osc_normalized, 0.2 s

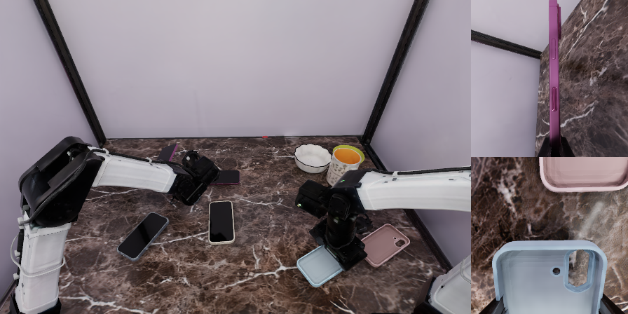R 169 -255 47, 4 -15 -99, -87 -48 4, 75. L 408 224 111, 74 60 -31, 2 -48 -88, 8. Camera -174 -5 666, 77 0 -64, -1 -100 -1

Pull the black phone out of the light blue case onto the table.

[0.000, -0.006, -0.033, 0.007, 0.002, -0.001, -0.16, 0.025, 0.027, -0.077, -0.015, 0.010, 0.031, 1.00]
